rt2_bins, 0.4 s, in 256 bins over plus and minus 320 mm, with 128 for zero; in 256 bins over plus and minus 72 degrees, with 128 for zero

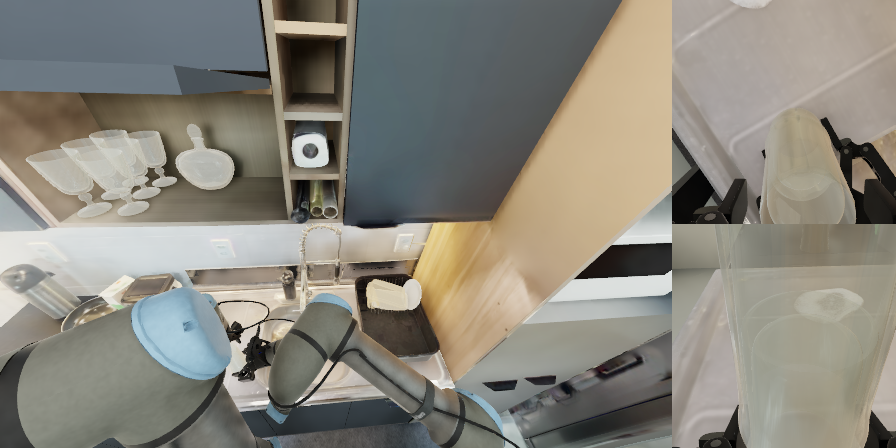R 419 344 37, 3 86 -50, 100 -3 0, 71. L 418 341 155, 0 0 -100, 87 -50 1, 78. Camera 51 4 1042, 78 -8 -62, -8 -100 3

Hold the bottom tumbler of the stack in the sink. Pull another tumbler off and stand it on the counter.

0 128 128 129 128 128 128 186 128 128 128 128 128 128 191
